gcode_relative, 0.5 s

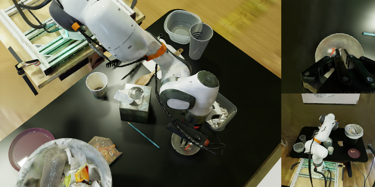R 693 0 61, 13 -24 -96, -95 -30 -5, 15. Camera 863 -366 1168, -35 30 -89, 64 77 0

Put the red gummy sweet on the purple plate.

G91 G1 X2.4 Y-2.9 Z-13.4 A0.0 B0.0 C0.0 S14.9
